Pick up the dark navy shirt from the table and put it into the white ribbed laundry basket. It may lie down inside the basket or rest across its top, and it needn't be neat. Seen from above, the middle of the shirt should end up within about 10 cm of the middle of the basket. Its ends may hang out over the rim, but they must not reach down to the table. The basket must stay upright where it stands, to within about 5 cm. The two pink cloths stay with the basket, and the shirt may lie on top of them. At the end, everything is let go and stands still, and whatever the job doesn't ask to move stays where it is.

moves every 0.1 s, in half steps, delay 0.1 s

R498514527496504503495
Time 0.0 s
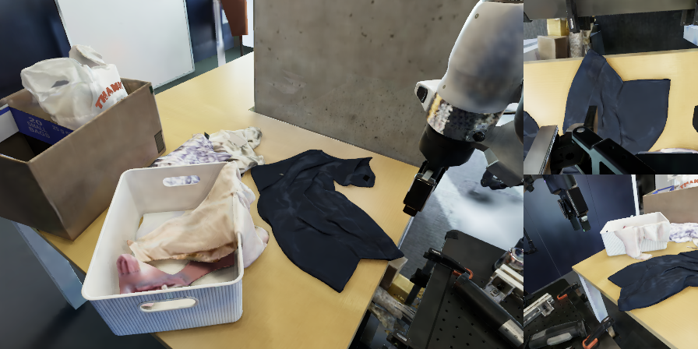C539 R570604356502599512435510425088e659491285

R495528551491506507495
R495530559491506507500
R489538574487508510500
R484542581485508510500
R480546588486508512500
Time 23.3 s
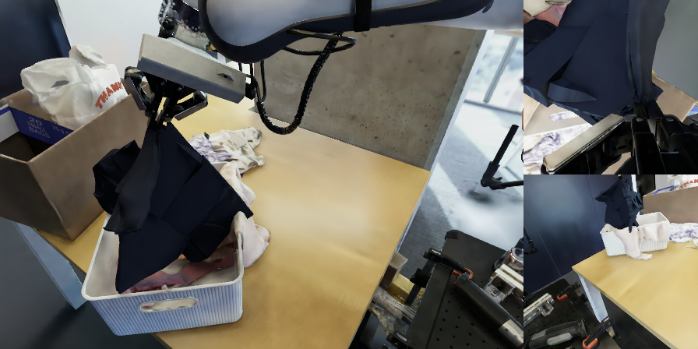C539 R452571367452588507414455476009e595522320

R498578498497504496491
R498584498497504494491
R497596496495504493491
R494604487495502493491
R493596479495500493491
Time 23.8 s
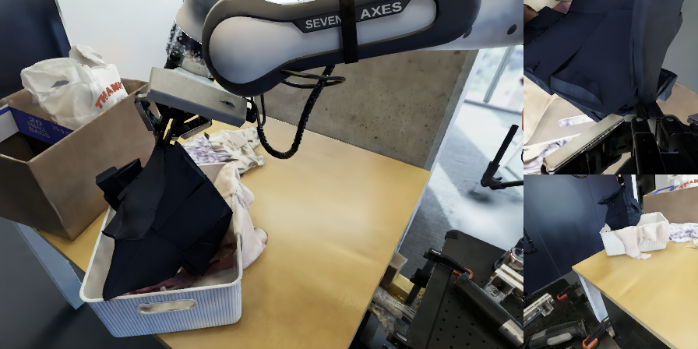C539 R452583370454588507413456478009e594524321

R495592477495500493491
R497586476495500493491
R496580474495500493491
R496572474495500493491
R494562475495500495491
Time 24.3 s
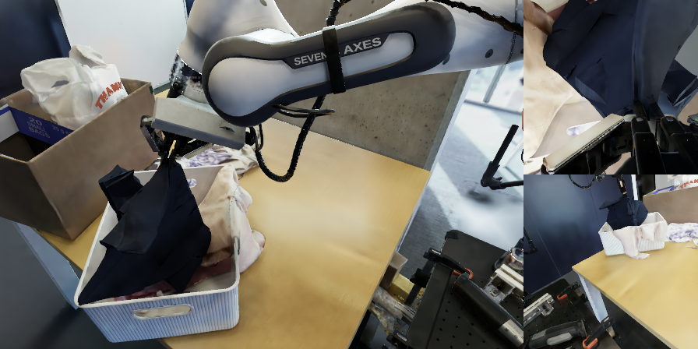C539 R452594370455589506412458479009e592527322

R494552475495500495491
R492548475495500495491
R493546477
R493544477
R491540477
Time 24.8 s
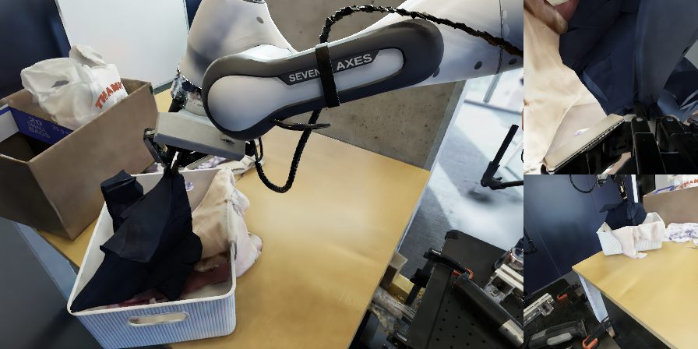C539 R453600370457590505411459479009e591528323

R491534477
R493528477
R493524477
R493522477
R493520477
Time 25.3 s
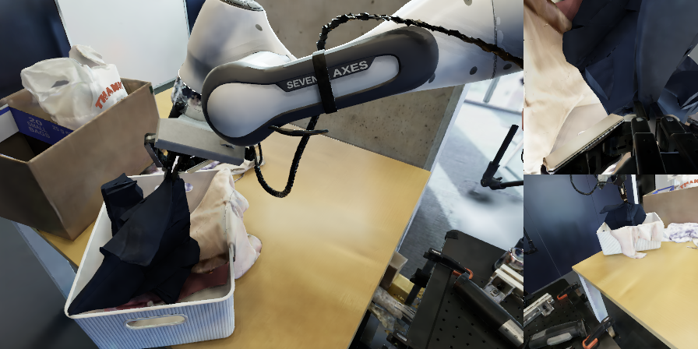C539 R453602370457590505411459479009e591529323

R493516483
R495508491
hold
R499496506
R499494508
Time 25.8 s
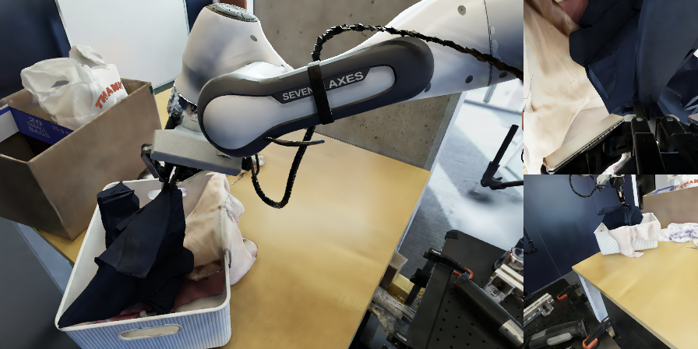C539 R452605366458591504411460479009e590530322

R499494508
R499494508
R499494508
R501496508
R501498506
R501498506
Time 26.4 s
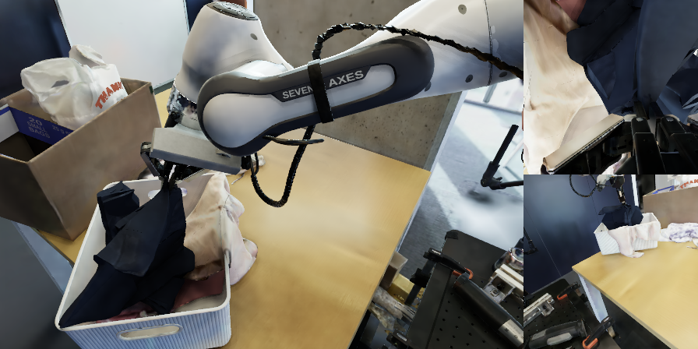C539 R452604367458591504411459480009e590530322

R501500504
hold
hold
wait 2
R507502509
R511504519
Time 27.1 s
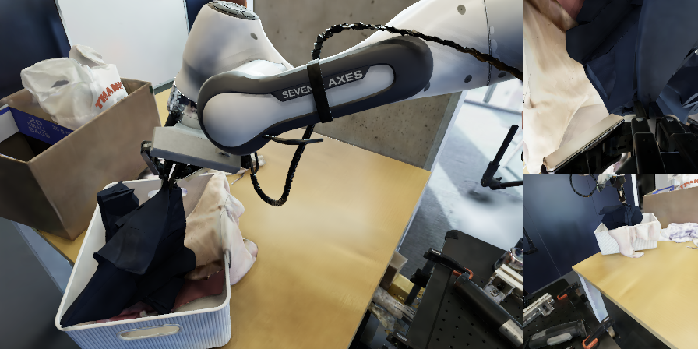C539 R452604367458591504411459480009e590531322

R516506530
R520508538
R523510545
R525508545
R519506534
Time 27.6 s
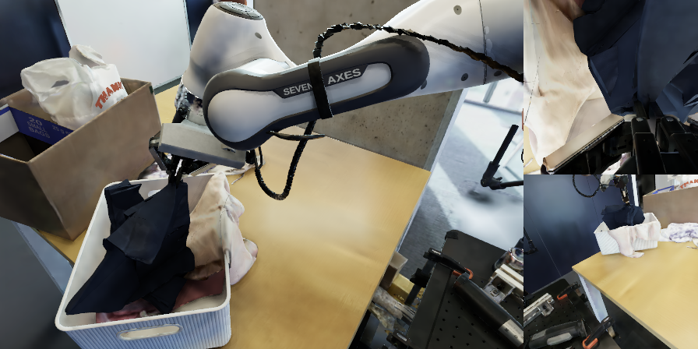C539 R454606373458591505410460481009e590531324

R516504526
R513504518
R512502516
R510502515
R510502515
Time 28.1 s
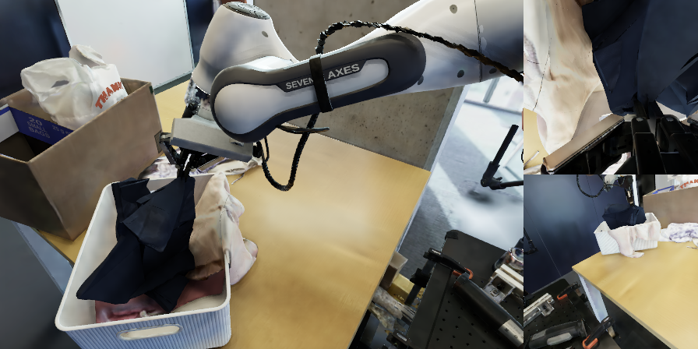C539 R456607379459591506410460481009e591531326

R510502515
R510502515
R510500511
R507498505
R504498501
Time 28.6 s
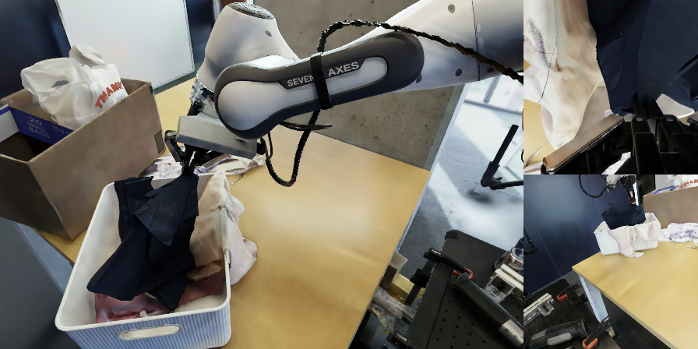C539 R458608382459591506410461481009e592532327

R502498498
R501498496
hold
hold
hold
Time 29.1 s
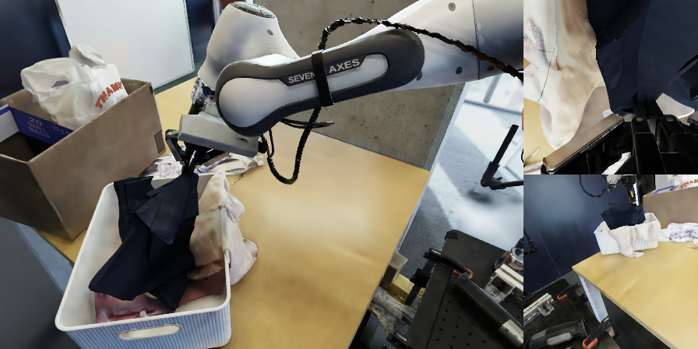C539 R458607382458591504411460480009e592532328

hold
hold
hold
R502500500500500500531
R502500500500500500531
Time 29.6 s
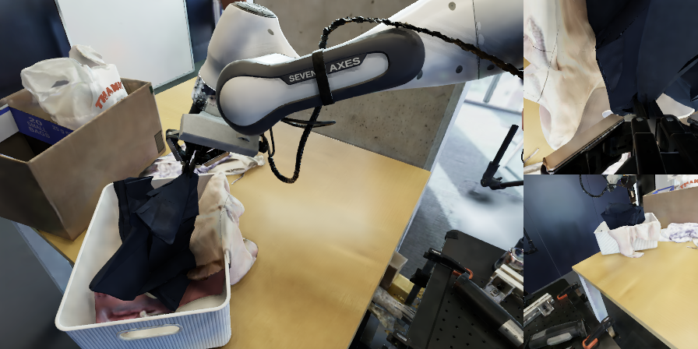C539 R458607382458591504411460480010e592532328

R502500500500500500530
R502498500502500500521
R500496502502500500512
R500494502
R500494502
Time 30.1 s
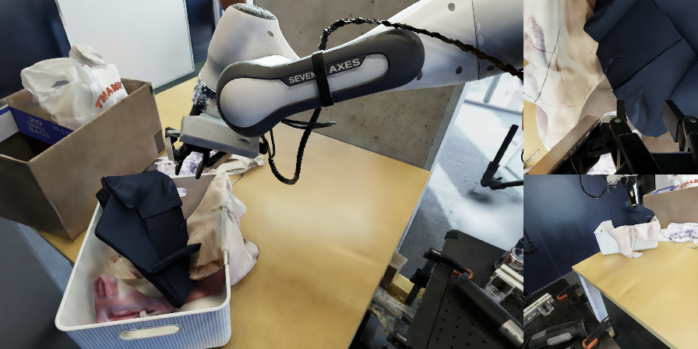C539 R458608382458591504411460479040e592532328

R500494502
R500494502
R500496502
hold
hold
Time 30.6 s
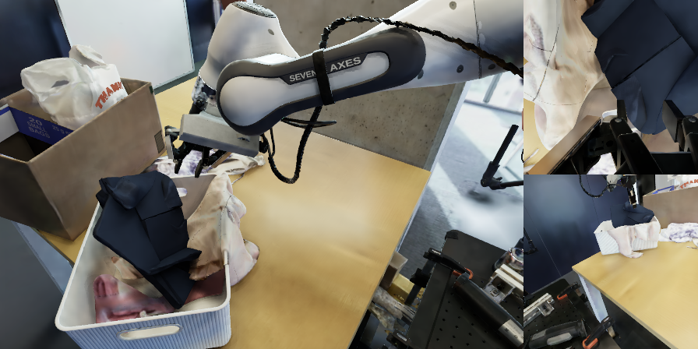C539 R458607382458591504411459479040e592531328

hold
R512480500502498500511
R524456499502494498511
R540424496504490497510
R556400494503488495500
